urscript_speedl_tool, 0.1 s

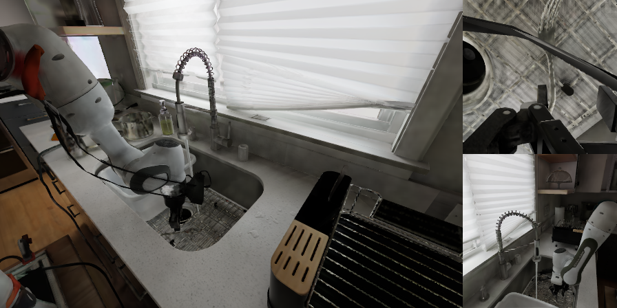R -215 606 491, -7 100 -2, 9 -2 -100, 42. Camera 479, -1 52 85, 100 2 0

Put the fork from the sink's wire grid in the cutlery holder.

speedl(in_tool([-0.002, 0.003, -0.002, 0.00, 0.00, 0.00]), a=5)
rq_move(126)
